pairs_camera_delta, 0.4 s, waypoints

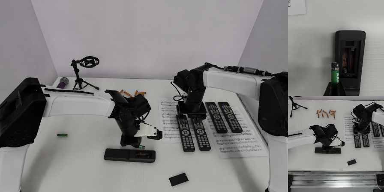R 188 109 765, -1 73 68, -100 1 -2, 62. L -30 193 713, 22 71 67, -5 69 -72, 9. Camera 670, 2 -76 -65

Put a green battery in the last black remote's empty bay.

R: position x=+0 y=-1 z=+0 rotation rx=+0.2 ry=-0.1 rz=+0.1 grip=+1 | L: position x=+4 y=+8 z=-11 rotation rx=-2.9 ry=+0.8 rz=+0.9 grip=-9
